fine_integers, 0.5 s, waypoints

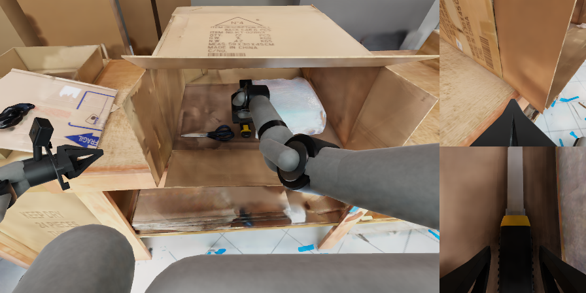R 712 -28 33, 64 1 -77, 3 -100 1, 46. L 417 353 159, 65 -71 -26, -74 -67 -1, 0. Base. Camera 64 59 537, 70 1 -71, 0 -100 -1
71159,-2795,3337,29532,476,10605,4624,41724,35347,15850,19832,-8807,15203,0,0,0,0

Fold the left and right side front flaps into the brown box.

68416,-2755,10139,28978,1944,13233,4718,41725,35339,15843,19828,-8805,15192,0,0,0,0
